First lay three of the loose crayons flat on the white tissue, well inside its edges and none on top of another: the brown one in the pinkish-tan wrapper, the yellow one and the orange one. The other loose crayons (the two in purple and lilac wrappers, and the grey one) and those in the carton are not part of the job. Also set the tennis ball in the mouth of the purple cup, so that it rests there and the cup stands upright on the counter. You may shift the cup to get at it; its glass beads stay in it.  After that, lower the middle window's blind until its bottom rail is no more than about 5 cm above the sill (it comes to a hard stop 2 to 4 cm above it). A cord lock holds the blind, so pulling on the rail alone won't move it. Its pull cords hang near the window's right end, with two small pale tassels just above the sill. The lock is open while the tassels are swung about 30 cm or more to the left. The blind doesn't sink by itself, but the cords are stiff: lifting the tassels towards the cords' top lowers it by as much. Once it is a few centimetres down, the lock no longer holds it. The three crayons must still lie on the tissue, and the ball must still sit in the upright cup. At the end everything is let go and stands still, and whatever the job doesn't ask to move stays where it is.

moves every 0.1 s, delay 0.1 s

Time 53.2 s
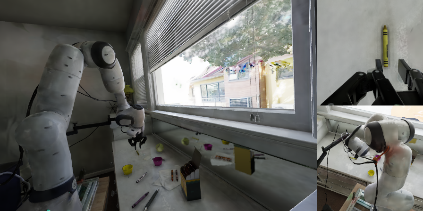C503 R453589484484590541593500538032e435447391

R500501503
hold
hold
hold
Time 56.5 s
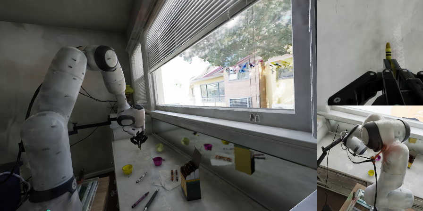C503 R457587488487589543595499530007e434448393

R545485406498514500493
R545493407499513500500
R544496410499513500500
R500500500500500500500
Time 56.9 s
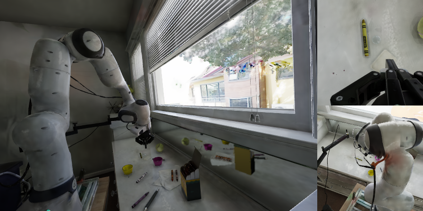C503 R471583466493590543598499518000e427440382

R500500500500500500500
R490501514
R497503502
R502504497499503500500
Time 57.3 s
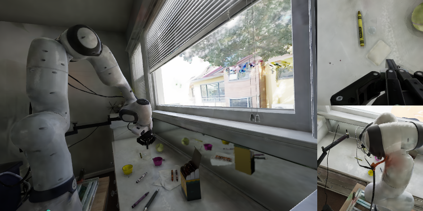C503 R475582461494590544599499517000e425439380

R503504496499503500500
R494508504497501500532
R485513512495499500532
R470520525492496499529
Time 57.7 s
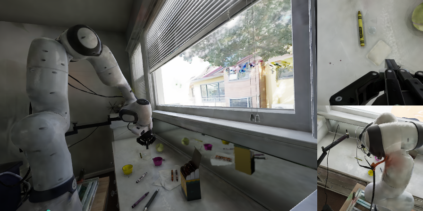C503 R474582461493590543598499517007e426440380

R459526537491494499520
R462524536492495499510
R472520530494497499500
R488514517497500499500
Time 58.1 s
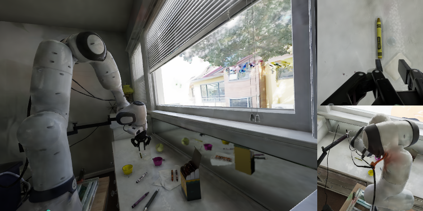C503 R462587469491593534597500525032e427442385

R500509508
R505506503
R505504502
R503503503
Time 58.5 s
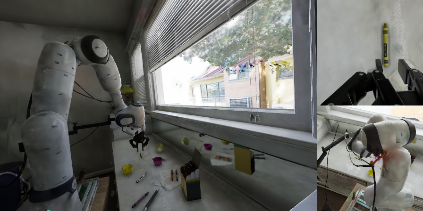C503 R460589471491594533597500525031e428443388

R502503503
R501503503
R500502502
R500501502
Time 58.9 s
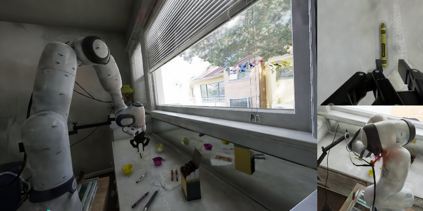C503 R461590472492594533597500524031e429443388

R499500501
hold
hold
hold
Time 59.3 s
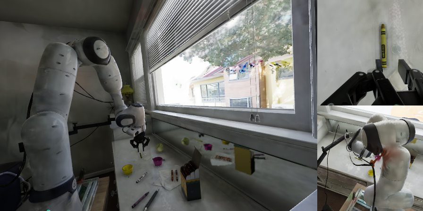C503 R461590472492594533597500524031e429444390

hold
R497504507
R495508515500499500500
R490518528500498500500
R488527538500497500500
R490532535
R494533528
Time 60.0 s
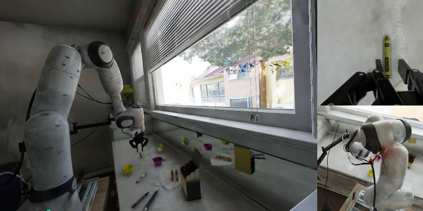C503 R457593479492594533597499526031e431447394

R499527517
R503519510
R505510505
R504504503
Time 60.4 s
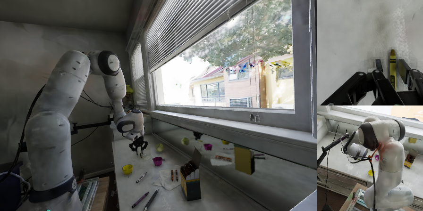C503 R455601485491594532596500527031e435452401

R503501502
R502500501
hold
hold
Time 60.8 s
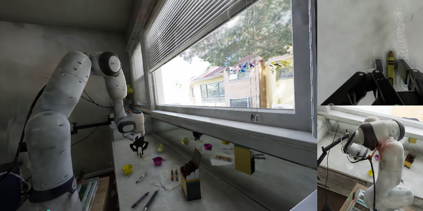C503 R456601485491594533596500526031e436453401

R501501500500499500468
R500501500500499500468
R500501500500499500471
R500500500500500500481
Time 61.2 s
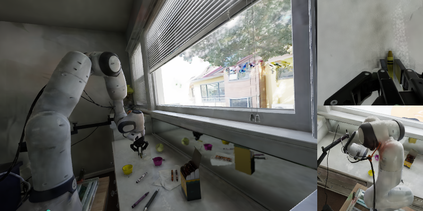C503 R456602485491594533596500526014e436453401

R500500500500500500491
R500500500500500500492
R500500500500500500492
R501487497500500500492
R502474494500501500492
R511454479500505501492
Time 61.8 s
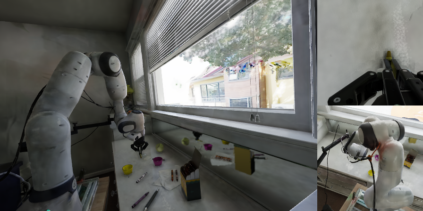C503 R457601486492594533596499526007e435453401

R517436463500508501492
R528439440499511501492
R535449421499512502492
R540467409499513502492
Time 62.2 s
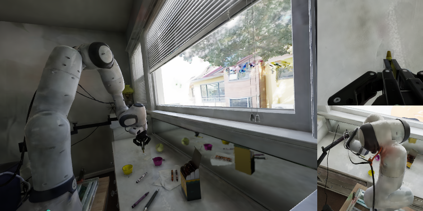C503 R465589479495594534598498520007e430446393

R543481406499512502492
R543489408499511502492
R542492412500510502492
R541492416500510501492
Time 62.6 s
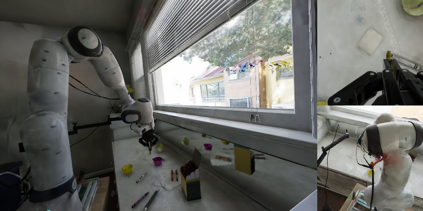C503 R482584454499594533600499507007e426440381

R541492418501511501492
R540501421501510501492
R538510424502508502492
R527528441502505502492
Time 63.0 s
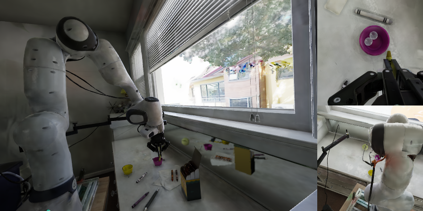C503 R498584430503595532600498496007e428439375

R518544458502502502492
R508546480
R505543493
R504531500
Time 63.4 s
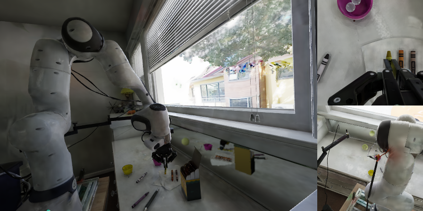C503 R503592416503594534600499493007e435441374

R504520503
R503509503
R503503502
R502500500
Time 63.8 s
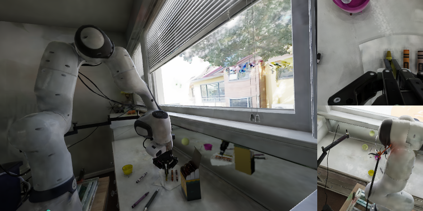C503 R503600416501594533600500494007e442445377

hold
hold
hold
hold
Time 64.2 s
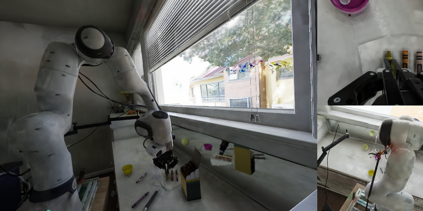C503 R504600417502594534600500494007e443446377

hold
hold
hold
hold
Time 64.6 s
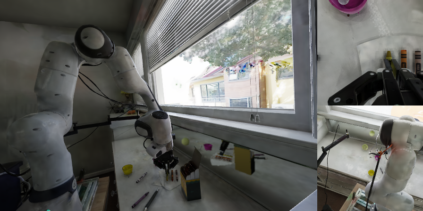C503 R504600416503594534600500493007e443446376

hold
R499500500499500500514
R499500500499500500509
R499488500499498500509
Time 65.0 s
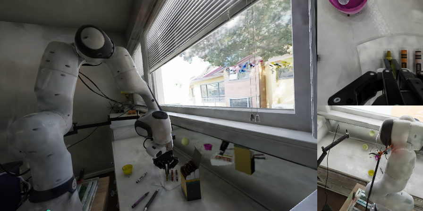C503 R504600416503594534600500493007e443446376

R498477500499496500500
R497461508497487498540
R494447517496479498540
R488449540494471497540
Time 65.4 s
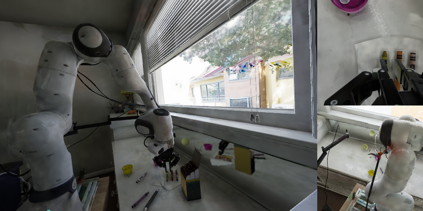C503 R506596417502595532600497502023e440444376

R482457557493467496540
R480472570492464496540
R482485576491463496540
R486494577491462496531
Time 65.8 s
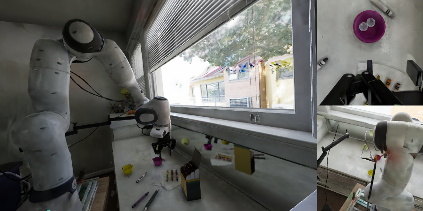C503 R502585434498597525592492538061e433441377

R490499577490462496522
R493503576490462496512
R495505577489463496500
R496505578489463496500
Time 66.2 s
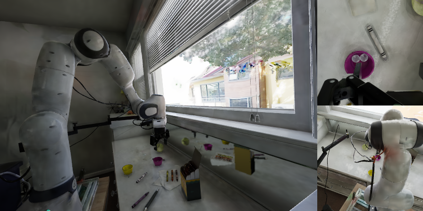C503 R497582457496599516569491572088e434444384

R498505578489462495500
R500504571489465495500
R502504563490467496500
R505504546491475497500
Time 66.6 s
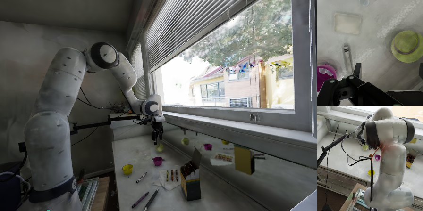C503 R493582478497600508541494591088e438450394

R507504532493482497500
R509504516494489498500
R509503506495494499500
R508501500496497499500
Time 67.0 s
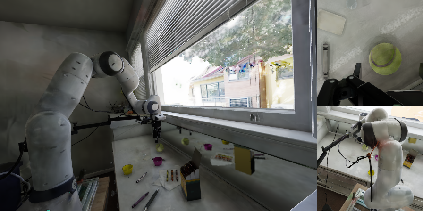C503 R492583491499600504520497598088e440456402

R507500498496498499500
R505499496496498499500
R505499496496499499500
R504499497497499499500
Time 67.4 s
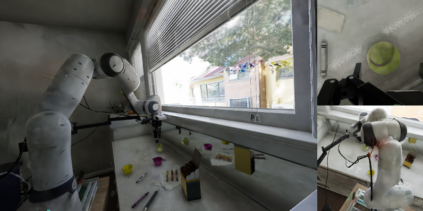C503 R493583491499600502518498598088e441457402

R504500498
R502501499
hold
hold
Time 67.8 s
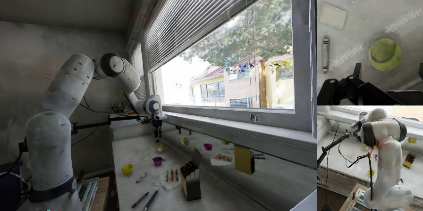C503 R494583491500600500517500599088e441457403

hold
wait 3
R500507499
R500516500
R500530500
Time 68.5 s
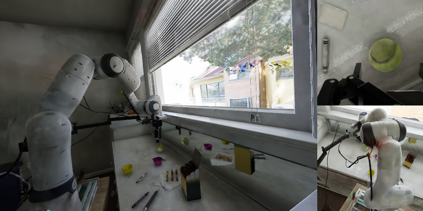C503 R494584491500600500517500599088e441458403

R500542501
R501542503
R501537504
R502524505
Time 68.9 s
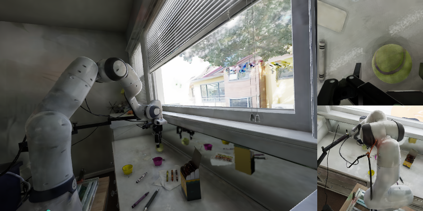C503 R494594489499600498516502599088e443461406

R503513506
R503504506
R503501505
R502500505
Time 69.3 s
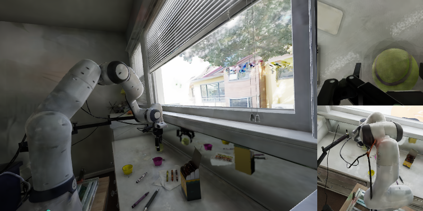C503 R494599490499600498516502599088e445464408

R502500504
R501501504
R501501503
R501501502501501499460
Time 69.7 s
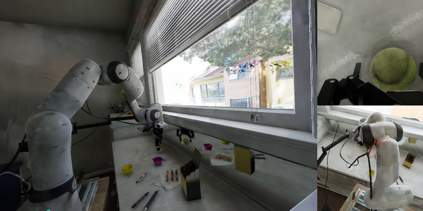C503 R494599490499600499517501599088e445464408

R500501501501501499460
R500501500500501500460
R499501499500500500460
R499500499500500500460
